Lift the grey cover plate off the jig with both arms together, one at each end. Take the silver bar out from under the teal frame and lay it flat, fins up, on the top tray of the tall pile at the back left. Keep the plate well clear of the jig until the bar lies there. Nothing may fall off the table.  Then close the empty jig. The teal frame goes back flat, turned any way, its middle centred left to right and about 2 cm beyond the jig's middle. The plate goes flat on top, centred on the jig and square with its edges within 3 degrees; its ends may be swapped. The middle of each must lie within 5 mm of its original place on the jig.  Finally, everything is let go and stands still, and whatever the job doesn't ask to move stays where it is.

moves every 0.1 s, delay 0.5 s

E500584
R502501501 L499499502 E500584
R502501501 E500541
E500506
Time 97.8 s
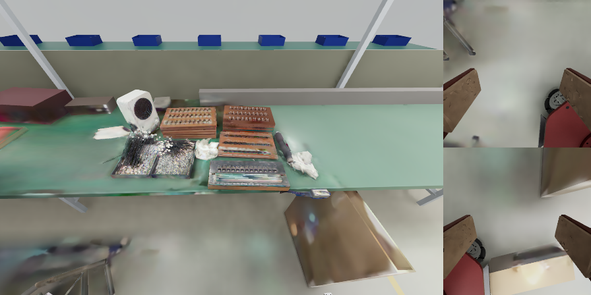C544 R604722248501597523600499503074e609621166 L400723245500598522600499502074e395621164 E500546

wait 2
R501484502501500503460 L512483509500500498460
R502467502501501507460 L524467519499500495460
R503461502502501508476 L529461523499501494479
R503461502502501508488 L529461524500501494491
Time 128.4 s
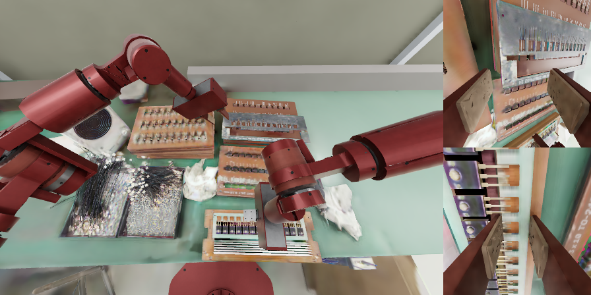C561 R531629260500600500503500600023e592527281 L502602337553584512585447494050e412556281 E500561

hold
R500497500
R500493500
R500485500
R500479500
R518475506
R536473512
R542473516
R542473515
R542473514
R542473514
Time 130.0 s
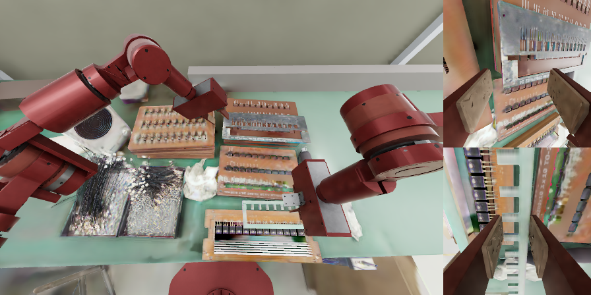C560 R548606265500600499501501600022e615510273 L496601334553584513585447495050e407554276 E500561

R542473514
R524485508
R506496502
hold
hold
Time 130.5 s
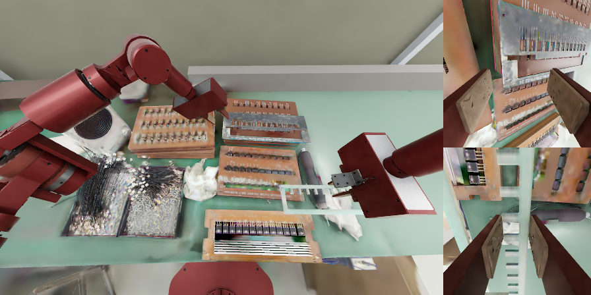C560 R571592272500600499500501600022e638504260 L496601334553584513585447495050e407554277 E500561

hold
L503502496501502500500e499502500
L511505486504507502500e502504499
L520510471508514505500e507506498
L529515456511521508500e512508497
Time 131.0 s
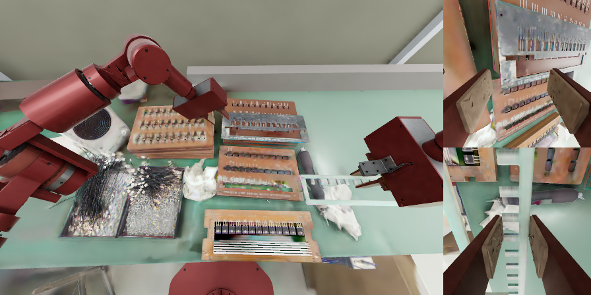C561 R585588278500600500502500600022e651505255 L502602337553584512585447494050e412556281 E500561

L535518443514527509500e516509496
L538519431515532508500e517511495
L536519421516535507500e517512494
L533519413516536505500e518512493
L528516408516537503500e519512492
L522513407515536502500e519512492
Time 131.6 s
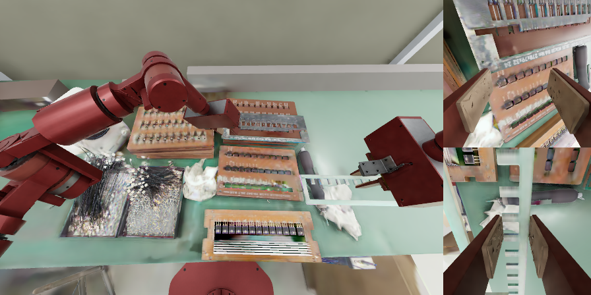C561 R585588278500600500502500600022e651505255 L512607323549586511584457466050e415558280 E500561

L515510411513534500500e518511492
L508506419511530499500e515509492
L503503431508525498500e513507493
L501501448506519498500e510506495
L500501471503511499500e506504497
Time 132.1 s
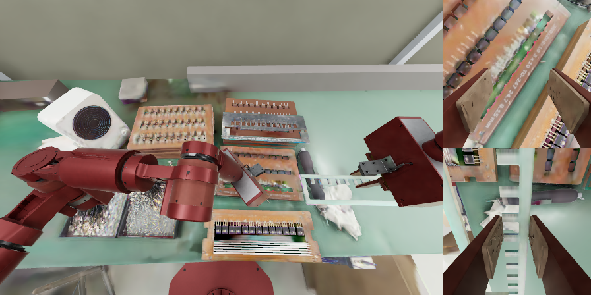C561 R585588278500600500502500600022e651505255 L529616278546588507544483412050e424564276 E500561

L500500489501504500500e502502499
L500500498
hold
hold
hold
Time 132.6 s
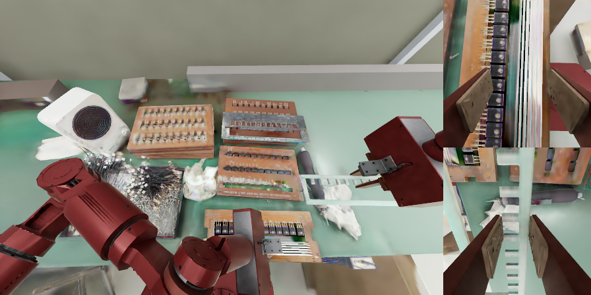C561 R585588278500600500502500600022e651505255 L532618243550587499500499400050e431568273 E500561

L499508499e497506499
L497523499e493515496
L497526498e492516495
L498514498e496508498
L499503499
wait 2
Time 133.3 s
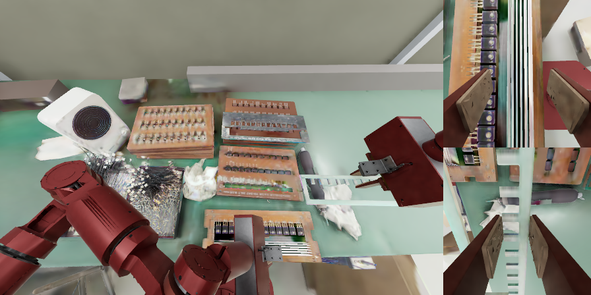C561 R585588278500600500502500600022e651505255 L532621241550587499498500400050e432570272 E500561

hold
L500501500500500500464
L500500500500500500464
L500500500500500500486
L500500500500500500486
L500500500500500500486
